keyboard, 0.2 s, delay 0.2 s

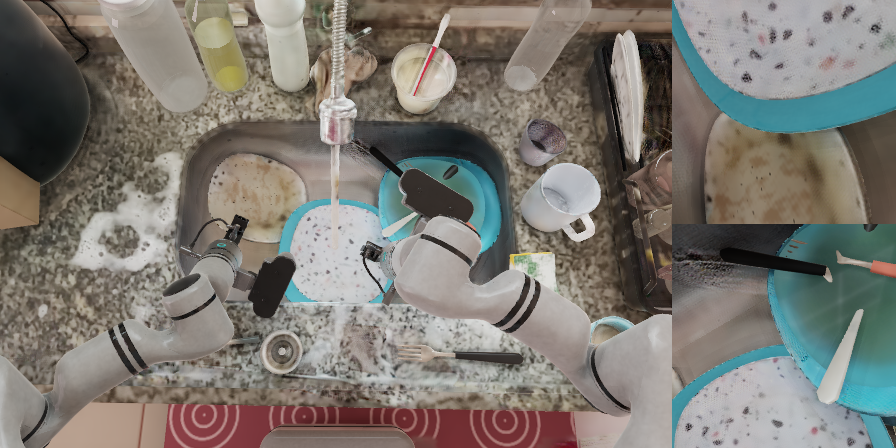R 73 780 174, -9 97 21, 87 17 -46, 0. L -178 848 247, -4 84 54, -43 48 -77, 14. Camera 909, 0 96 29, 100 0 0

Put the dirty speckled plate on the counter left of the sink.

L> x14
